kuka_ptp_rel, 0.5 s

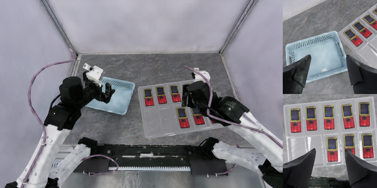R joints 45 55 62 -55 31 29, 220 -195 245, 78 2 -62, 4 -100 1, 62. L joints -18 44 55 -32 10 10, 255 207 289, 82 -44 -36, -49 -87 -8, 80. Camera -111 18 857, 50 3 -87, 1 -100 -3

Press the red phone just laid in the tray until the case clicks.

END
